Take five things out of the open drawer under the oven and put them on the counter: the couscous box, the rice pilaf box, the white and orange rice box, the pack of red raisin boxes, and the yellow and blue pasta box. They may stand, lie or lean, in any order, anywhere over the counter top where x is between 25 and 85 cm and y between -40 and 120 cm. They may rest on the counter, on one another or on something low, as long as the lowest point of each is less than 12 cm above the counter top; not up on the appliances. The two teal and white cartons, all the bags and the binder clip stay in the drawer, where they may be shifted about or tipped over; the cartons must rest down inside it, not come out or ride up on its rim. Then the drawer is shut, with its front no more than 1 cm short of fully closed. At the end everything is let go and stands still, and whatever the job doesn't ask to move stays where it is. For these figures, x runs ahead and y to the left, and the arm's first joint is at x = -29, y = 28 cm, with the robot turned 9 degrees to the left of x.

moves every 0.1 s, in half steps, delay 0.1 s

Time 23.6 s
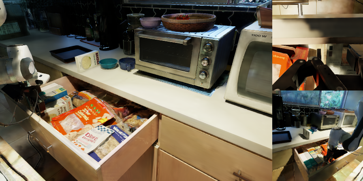C529 R374636435500600499424500565050e387478370

R514540510
R518536518
R520530525
R520524531
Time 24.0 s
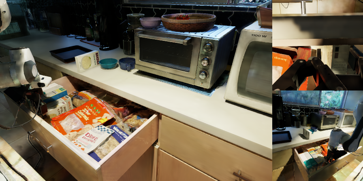C529 R376639435500600499424500565050e388479372

R515520527500496500460
R513520520498496499460
R511518513498496499460
R511518512498496499463
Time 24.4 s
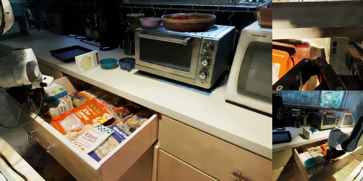C529 R377640437499600500424500566033e389480374

R512518510498496499471
R512518510498496499471
R512518510498496499471
R510518507
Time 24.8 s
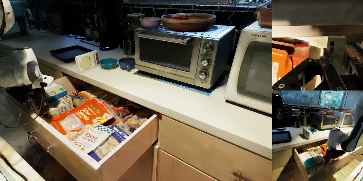C529 R377640438499600500424500565029e389481374

R511518505
R509518505
R508516502
R510492501
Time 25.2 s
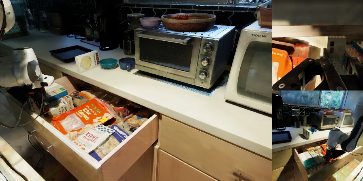C529 R378640438500600500424500565028e389480374

R510468501
R513428499
R513390499
R513360499
R512342495500498494490
